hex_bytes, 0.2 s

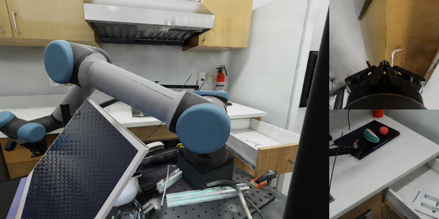R -633 426 765, 7 82 56, -21 -54 82, 1. Camera 503, 0 24 97, 100 0 0

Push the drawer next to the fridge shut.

7AC7A76E181B8007FBFF7
